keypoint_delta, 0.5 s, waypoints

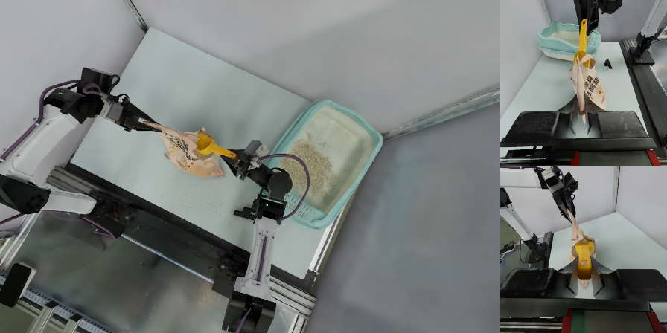R -65 633 110, -80 1 60, 58 22 78, 21. L -288 654 200, 94 15 -31, -32 4 -95, 11. Camera 907, 1 99 11, 100 -1 0

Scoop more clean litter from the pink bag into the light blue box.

R524465479508521507482503476 L501499499504498511497498489
